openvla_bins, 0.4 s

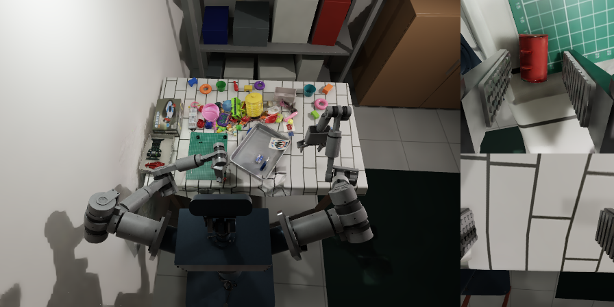R 406 -14 1351, 2 48 88, 100 -3 -1, 81. L -40 122 1398, 2 47 88, 28 -85 44, 38. Camera 1321, -2 -47 -88

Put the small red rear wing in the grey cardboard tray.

128 128 128 128 128 128 255 128 131 135 128 128 128 124
